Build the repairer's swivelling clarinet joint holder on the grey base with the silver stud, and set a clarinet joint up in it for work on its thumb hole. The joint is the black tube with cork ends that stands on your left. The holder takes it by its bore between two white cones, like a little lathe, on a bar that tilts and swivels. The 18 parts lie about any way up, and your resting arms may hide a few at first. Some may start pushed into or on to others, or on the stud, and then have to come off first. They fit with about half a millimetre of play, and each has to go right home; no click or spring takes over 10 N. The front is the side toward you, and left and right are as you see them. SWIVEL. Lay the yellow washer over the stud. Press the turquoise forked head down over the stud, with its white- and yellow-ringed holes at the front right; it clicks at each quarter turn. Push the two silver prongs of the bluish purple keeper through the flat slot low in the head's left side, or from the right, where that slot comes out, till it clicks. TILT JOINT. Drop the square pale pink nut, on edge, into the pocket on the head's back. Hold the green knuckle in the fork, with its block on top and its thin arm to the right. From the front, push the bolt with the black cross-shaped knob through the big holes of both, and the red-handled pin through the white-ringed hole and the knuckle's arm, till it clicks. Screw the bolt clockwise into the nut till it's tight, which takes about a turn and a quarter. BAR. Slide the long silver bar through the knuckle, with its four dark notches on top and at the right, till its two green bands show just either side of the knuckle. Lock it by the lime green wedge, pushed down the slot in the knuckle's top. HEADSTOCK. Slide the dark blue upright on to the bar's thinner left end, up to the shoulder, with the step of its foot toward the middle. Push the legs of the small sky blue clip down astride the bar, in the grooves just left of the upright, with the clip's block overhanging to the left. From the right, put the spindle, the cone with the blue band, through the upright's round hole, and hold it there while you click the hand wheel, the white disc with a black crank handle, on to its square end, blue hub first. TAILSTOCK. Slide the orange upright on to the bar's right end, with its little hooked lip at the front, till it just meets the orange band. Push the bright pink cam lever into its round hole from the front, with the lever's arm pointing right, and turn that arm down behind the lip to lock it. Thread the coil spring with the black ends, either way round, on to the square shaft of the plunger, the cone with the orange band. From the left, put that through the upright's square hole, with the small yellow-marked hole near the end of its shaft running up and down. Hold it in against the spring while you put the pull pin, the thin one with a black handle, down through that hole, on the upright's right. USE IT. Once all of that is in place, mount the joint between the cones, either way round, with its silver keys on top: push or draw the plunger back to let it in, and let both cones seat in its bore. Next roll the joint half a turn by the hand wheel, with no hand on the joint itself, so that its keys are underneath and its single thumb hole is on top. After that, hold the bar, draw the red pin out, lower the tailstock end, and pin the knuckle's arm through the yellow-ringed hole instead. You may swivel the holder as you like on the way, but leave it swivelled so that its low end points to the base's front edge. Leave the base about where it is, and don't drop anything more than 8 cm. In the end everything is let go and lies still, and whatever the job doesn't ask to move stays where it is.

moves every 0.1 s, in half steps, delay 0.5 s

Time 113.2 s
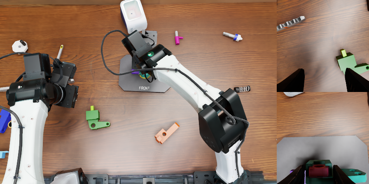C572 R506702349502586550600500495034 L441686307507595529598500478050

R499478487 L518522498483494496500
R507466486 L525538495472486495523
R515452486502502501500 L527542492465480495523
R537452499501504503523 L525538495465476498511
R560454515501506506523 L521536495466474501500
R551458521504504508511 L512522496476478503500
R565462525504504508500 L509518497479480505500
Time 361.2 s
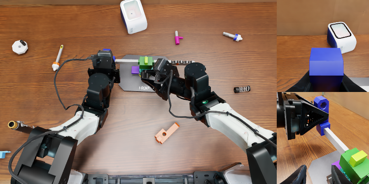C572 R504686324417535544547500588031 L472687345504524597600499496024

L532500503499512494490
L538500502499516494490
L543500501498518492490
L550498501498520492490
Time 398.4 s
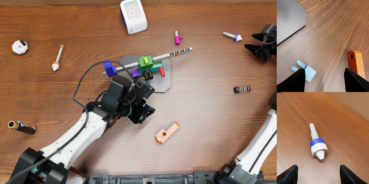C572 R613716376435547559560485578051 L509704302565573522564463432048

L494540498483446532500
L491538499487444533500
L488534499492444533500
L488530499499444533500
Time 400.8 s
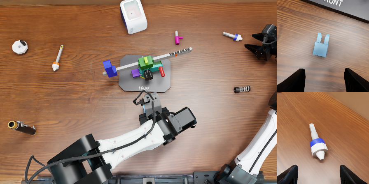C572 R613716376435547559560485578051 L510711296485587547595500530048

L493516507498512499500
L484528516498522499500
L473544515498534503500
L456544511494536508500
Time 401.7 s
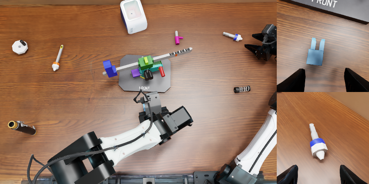C572 R613716376435547559560485578051 L510716299490586551598498522048

L478530500493504503500
L481532499493504503500
L479536498492502504500
L479536498492502504500
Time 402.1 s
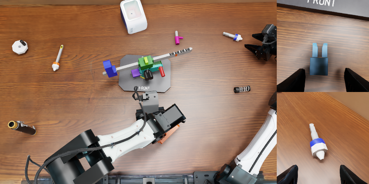C572 R613716376435547559560485578051 L509718301494586551599499512048

L479530495493502503500
L480524494493502503500
L480520491493502503500
L481520492493502503500
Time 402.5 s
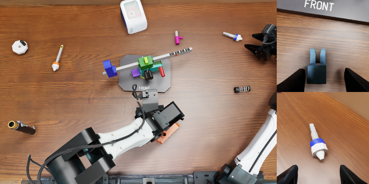C572 R613716376435547559560485578051 L509720303496585552599498511048

L481520492493502503500
L481520492493500503500
L486516493
L492510494
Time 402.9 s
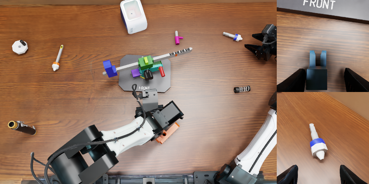C572 R613716376435547559560485578051 L509722304495586551599499511048

L497504498
L497504498
L497504498
L497504498
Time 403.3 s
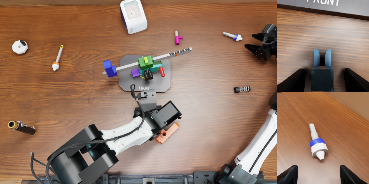C572 R613716376435547559560485578051 L507723303495586550599500511048

L497504498500500500460
L497502498500500500460
L495504497499500502474
L496502495499500502480
L496502495499500502480
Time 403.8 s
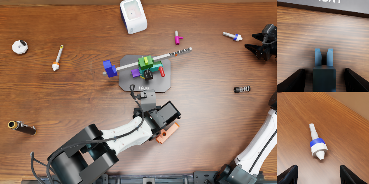C572 R613716376435547559560485578051 L507724303495587550599500510048

L496502495499500502480
L496502495
L496502495
L496502495
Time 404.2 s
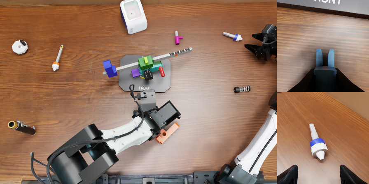C572 R613716376435547559560485578051 L507724303495586550599500510021

L495502497
L496502495
L495502497
L496502495
L496502495
L498502496
L497502498
L500490500
L502476501
L501460503
L507444507
L504420519508496488490
L503398531514492480490
L485374543519484472490
L468364543521480469490
L450376541517472465490
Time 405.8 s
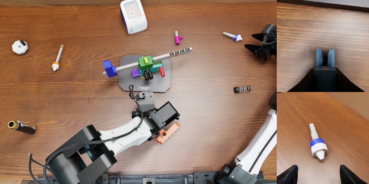C572 R613716376435547559560485578051 L504723301491588547599505510021

L439394533509468465490
L445430528497468466490
L457452524489468466490
L477468526484470463490
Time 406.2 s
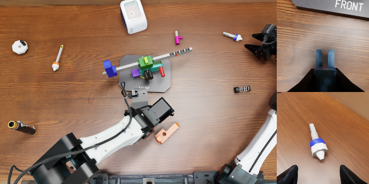C572 R613716376435547559560485578051 L498714302491588546599502516021

L492468533485470461490
L502468540487470459490
L503476541484470460490
L505482539483470462490
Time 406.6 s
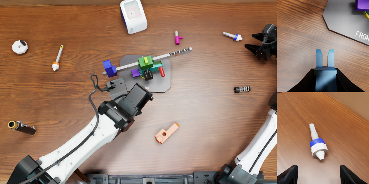C572 R613716376435547559560485578051 L484703305493590543594491534021

L506482541484470460490
L505478542485470461490
L502476543485470461490
L502474547488468460490
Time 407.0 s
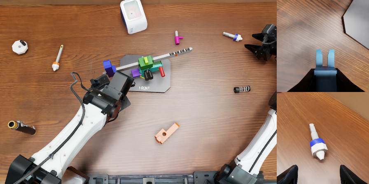C572 R613716376435547559560485578051 L477704306500596529584484552021

L501474549488468460490
L499472548489468459490
L496470548491468460490
L495466550491468460490
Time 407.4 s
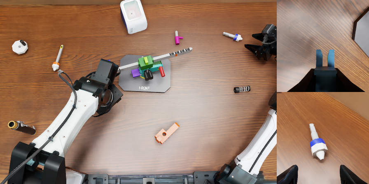C572 R613716376435547559560485578051 L474707308511598515571482568021

L494464552493466461490
L490462554493466461490
L487462554494466462490
L483462556495466461490
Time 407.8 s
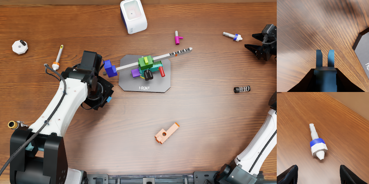C572 R613716376435547559560485578051 L470709311526596506554481582021

L479460556495466461490
L476458556497464459490
L472456558498464460490
L469454556500464461490
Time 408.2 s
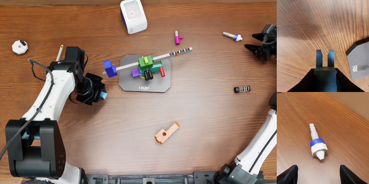C572 R613716376435547559560485578051 L466708314541591502534482592021

L466454557500466461490
L460452558501466460490
L458452558503464461490
L455450559504464462490
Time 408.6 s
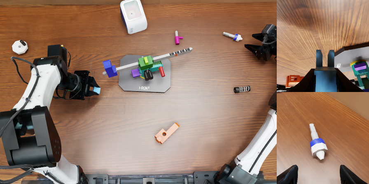C572 R613716376435547559560485578051 L460707318557582504513486598021

L453446558503464461490
L452440559504466459490
L453436562505466457490
L494422566506482463490
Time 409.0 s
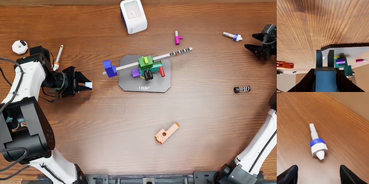C572 R613716376435547559560485578051 L453705322569571512491492599021

L535410570505496467490
L569414559507510478490
L585428546510518490490
L582442532508520496490
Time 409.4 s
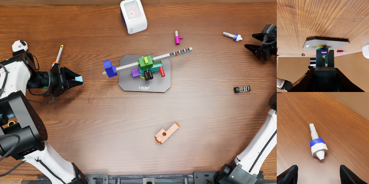C572 R613716376435547559560485578051 L445702327578558524471499596021

L560452526508516498490
L549458524508512498490
L544462521508512498490
L541464518507510500490
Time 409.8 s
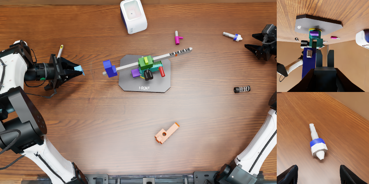C572 R613716376435547559560485578051 L449693333585547525470505595021

L537466520509510501490
L532468520509508501490
L525470520509506501490
L519480518507504500490
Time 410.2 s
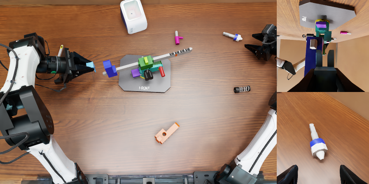C572 R613716376435547559560485578051 L459689334587547516479505598021

L514486519507502500490
L511492520507502500490
L512496518507502500490
L510496517507502500490
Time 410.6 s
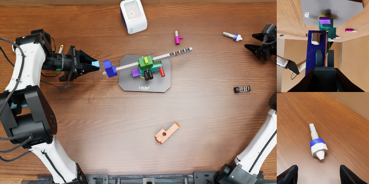C572 R613716376435547559560485578051 L464688334588547512484504599021

L510494514
L511492512
L511492512
L511492512
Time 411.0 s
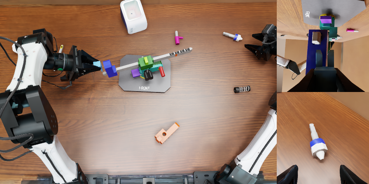C572 R613716376435547559560485578051 L465688334588547512485504599021

L508492510
L503490509
L500490510
L500490510
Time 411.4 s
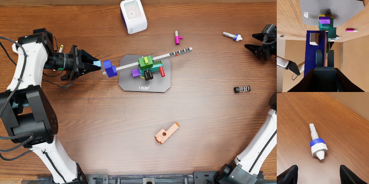C572 R613716376435547559560485578051 L465688335588547512485503599021

L501492506
L502494504
L502496501
hold
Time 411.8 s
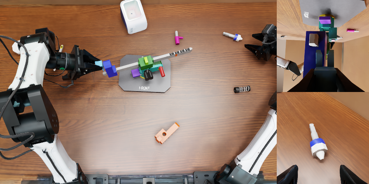C572 R613716376435547559560485578051 L466688335588547511486503599021

hold
hold
L495500494500496500490
L490502490501492498490
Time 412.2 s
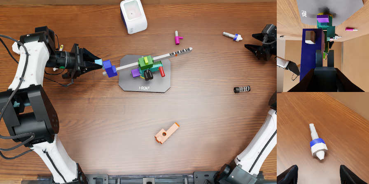C572 R613716376435547559560485578051 L466688336588547512486502599021

L493504478499488497490
L499502466498486496490
L500490464498484496490
L498482472497486498490
L499486473495488497490
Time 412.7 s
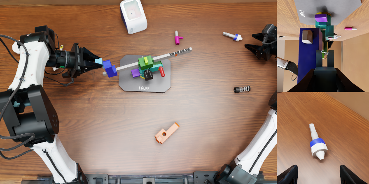C572 R613716376435547559560485578051 L466688337588546513485500599021

L504492473495490497490
L505494472495490497490
L504492476497494498490
L505494479496496499490
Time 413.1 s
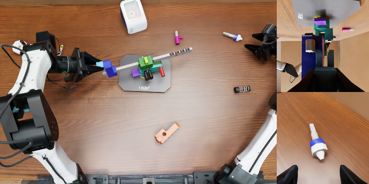C572 R613716376435547559560485578051 L467690335587545519480498598021

L504494483
L502494482
L501492484
L501492484
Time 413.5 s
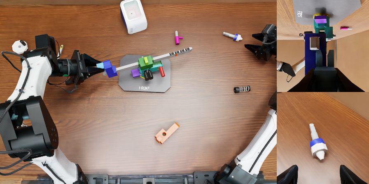C572 R613716376435547559560485578051 L467690334587544522476498597021

L500492483
L499494487
L501498491
L501502496
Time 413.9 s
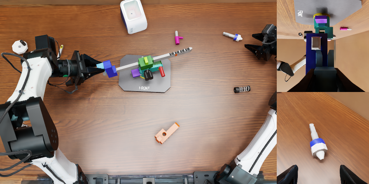C572 R613716376435547559560485578051 L467690334587544523475500597021

hold
hold
hold
L501502498498500503490
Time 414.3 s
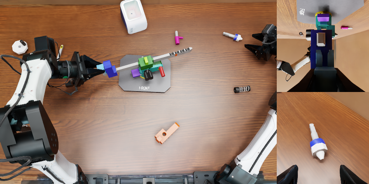C572 R613716376435547559560485578051 L468688332587544523475499597021

L501500496497498505490
L498500496
L492500497
L494504498
L497508501
L499508502
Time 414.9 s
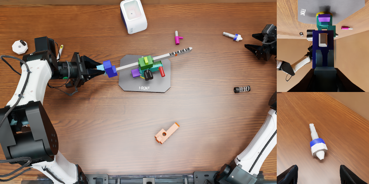C572 R613716376435547559560485578051 L468689331586545523474499597021

L500510500
L498512499
L498514499
L503514499
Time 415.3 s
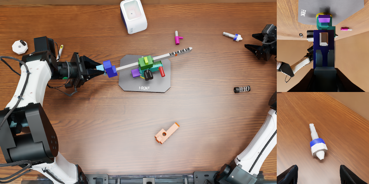C572 R613716376435547559560485578051 L467688331586546524474500596021

L504516501
L503516499
L500516500
L500516500
L501516503
L501516503
L502518501
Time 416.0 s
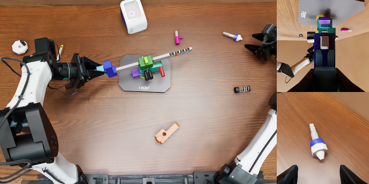C572 R613716376435547559560485578051 L467689331586546524473499596021

L502518501
L503518499
L503516499
L503516499
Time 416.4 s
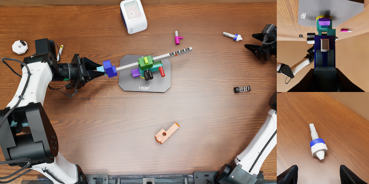C572 R613716376435547559560485578051 L467690331586546524473499596021

L503516499
L503516499
L501516498
L501516498
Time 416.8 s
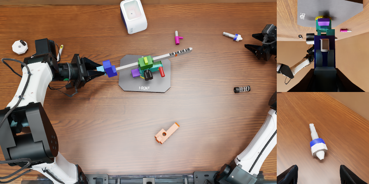C572 R613716376435547559560485578051 L467690331585546525473498596021

L501514498
L501514498
L501514498
L501512498
L501512498
